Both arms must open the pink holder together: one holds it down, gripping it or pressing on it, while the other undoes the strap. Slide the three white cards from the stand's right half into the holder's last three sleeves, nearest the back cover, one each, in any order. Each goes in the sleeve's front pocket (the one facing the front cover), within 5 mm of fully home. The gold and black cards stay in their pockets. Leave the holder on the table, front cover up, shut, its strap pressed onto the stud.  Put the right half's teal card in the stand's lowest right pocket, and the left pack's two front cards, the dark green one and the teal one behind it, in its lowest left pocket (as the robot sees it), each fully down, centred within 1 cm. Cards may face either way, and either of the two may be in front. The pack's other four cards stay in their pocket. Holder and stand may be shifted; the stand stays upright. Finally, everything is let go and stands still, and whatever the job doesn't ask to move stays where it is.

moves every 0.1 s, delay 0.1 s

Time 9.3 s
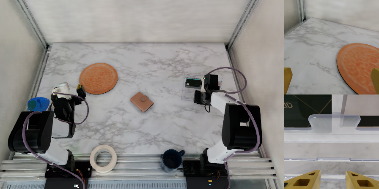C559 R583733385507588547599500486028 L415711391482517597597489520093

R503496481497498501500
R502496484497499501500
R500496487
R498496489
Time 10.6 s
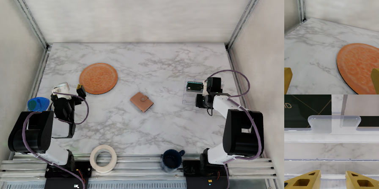C559 R584732379505590544599500488028 L415711391482517597597489520093

R500497503
R500497503
R500498503
R500498503
R500497503
R500498503
R500498503
R500498503
R500498503
R500498503
R500498503
R500498503
R500498503
R500498503501500500514
R500498503501500500512
R500498502501500499508
hold
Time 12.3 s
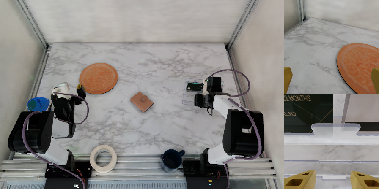C559 R584731380505589545599501488040 L415711391482517597597489520093

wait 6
R501490496
R501480492
R497467492497500500492
R494459494493500501492
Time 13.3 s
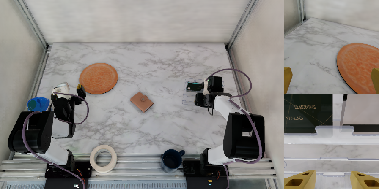C559 R584727380505588547599501488038 L415711391482517597597489520093

R490458499488500501484
R486463497483500501488
R482476502477500502483
R481492506472501502489
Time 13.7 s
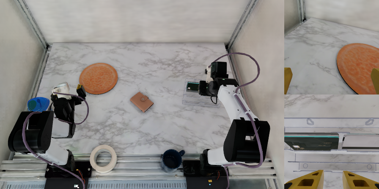C559 R581708386504588548599502488018 L415711391482517597597489520093

R483506505471501502485
R487512498473501501490
R490512493477501501500
R492511492480501500500
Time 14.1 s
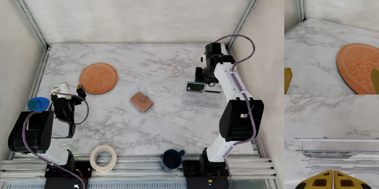C559 R577703394502595532599502488000 L415711391482517597597489520093

R493512490484500500500
R495516491486500500500
R496518492487500500500
R496519496488500500500
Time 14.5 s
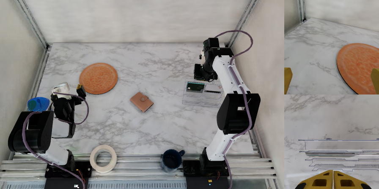C559 R576702395502597525599502487000 L415711391482517597597489520093

R495520498488499500500
R495519499489499500500
R495518498489499500500
R495516495490499500500
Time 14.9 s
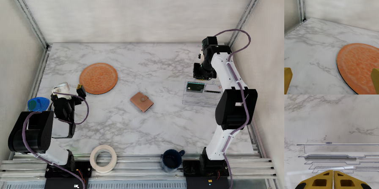C559 R576704397502598522599501487000 L415711391482517597597489520093

R495515492491499500500
R495514491491499500500
R495514492491499500500
R495514492492499500500
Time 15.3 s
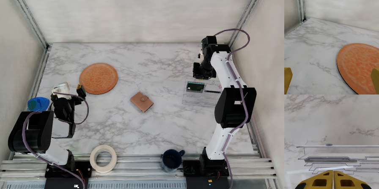C559 R576705398502598520599501487000 L415711391482517597597489520093

R496512493493499500500
R498508494495500500500
R500504496497500500500
R500502498
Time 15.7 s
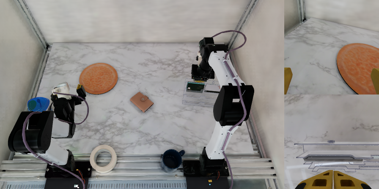C559 R575708396501599514599500488000 L415711391482517597597489520093

hold
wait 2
R500503502
R500506502499500500500
R500508503
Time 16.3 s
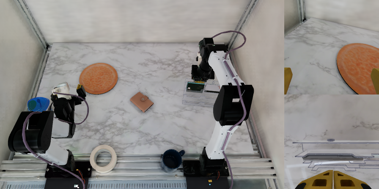C559 R575708396501599513599500487000 L415711391482517597597489520093

R500509504498500500500
R500509505
R501507505499500500500
R501504505
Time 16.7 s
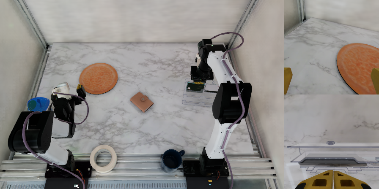C559 R575711396501600510599500487000 L415711391482517597597489520093

R501501504
R501499503
R501499503
R501499503
R501499503
R501499503
R500499503
R501499503
R500499503
R500499502
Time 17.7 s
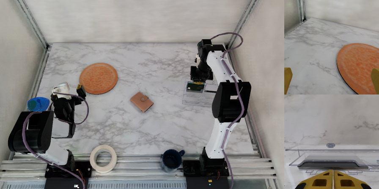C559 R575712396501600509599500487000 L415711391482517597597489520093

R501500502
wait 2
R501502500
R500502500
R500502500
R500502499
R501508500
R501510500
R500511499
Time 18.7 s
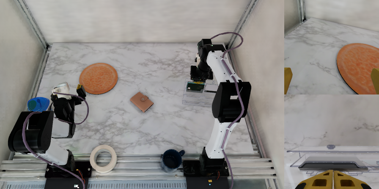C559 R575712397501599511599500487000 L415711391482517597597489520093

R500513497
R500514495497500500500
R501514495497500500500
R501514495497500500500
R500513495497500500500
R500513495497500500500
R500513495497500500500
R501512495497500500500
R500510495497500500500
R500500500500500500500
hold
R500499500
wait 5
R501497498
R500495497
R500495497
R500495497
R501496498
R501495498
R500495498
R500496498
R500495498
R500495499
R500496499
R500496499
R500496499
R500496499
R500496499
R500496499
R500496499
R500496499
R500496499
R500496499
R500496500
R500497500
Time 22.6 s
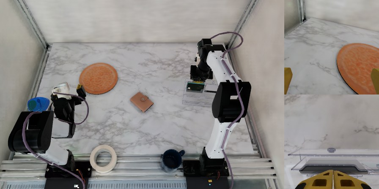C559 R575712398501599512599500487000 L415711391482517597597489520093

R500498500
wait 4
R500500499
R500503497
R500504497
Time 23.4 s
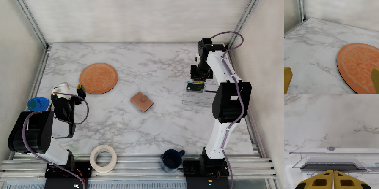C559 R575711398501599512599500487000 L415711391482517597597489520093

R500507498
R500511498
R500514498
R500516498
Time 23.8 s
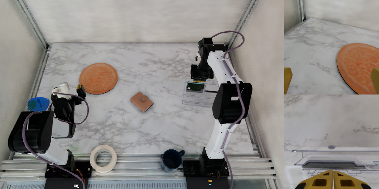C559 R575710398501599513599500487000 L415711391482517597597489520093

R500516499
R500514500
R500514501
R500515501
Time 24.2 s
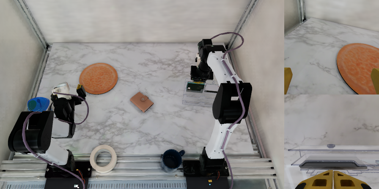C559 R575711397501599512599500487000 L415711391482517597597489520093

R500516501
R500500500
R500500500
hold
